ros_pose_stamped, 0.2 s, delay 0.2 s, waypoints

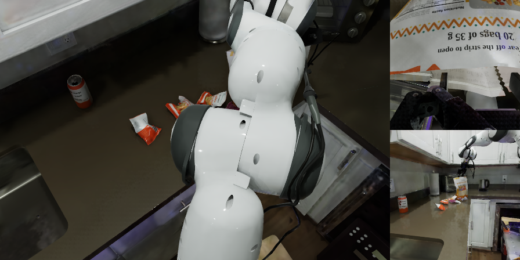R 582 -553 254, 35 -16 -92, 25 97 -7, 77. Camera 1 7 911, 50 -25 -83, -46 -89 0
pose: {position: {x: 0.5822, y: -0.5532, z: 0.2540}, orientation: {x: 0.117, y: 0.974, z: -0.060, w: 0.186}}
gripper: {position: 0.0774}

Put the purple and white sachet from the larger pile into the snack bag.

pose: {position: {x: 0.5736, y: -0.5487, z: 0.2881}, orientation: {x: 0.113, y: 0.974, z: -0.057, w: 0.188}}
gripper: {position: 0.0881}
